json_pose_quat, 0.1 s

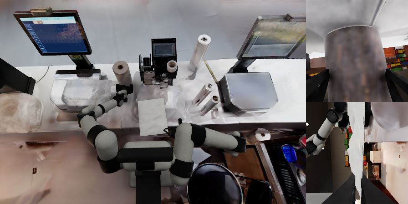R 183 -108 118, 30 95 0, -1 0 -100, 5. L 560 197 76, 80 12 -59, -4 99 14, 83. Camera -15 -30 1208, 35 0 -94, -2 -100 -1
{"right": {"position": [0.183, -0.108, 0.118], "rotation": [0.698, -0.700, 0.111, -0.105], "gripper": 0.005}, "left": {"position": [0.560, 0.197, 0.076], "rotation": [0.446, 0.014, 0.892, 0.074], "gripper": 0.083}}

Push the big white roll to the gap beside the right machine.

{"right": {"position": [0.182, -0.108, 0.117], "gripper": 0.000}, "left": {"position": [0.564, 0.202, 0.066], "rotation": [0.434, 0.015, 0.898, 0.077], "gripper": 0.082}}
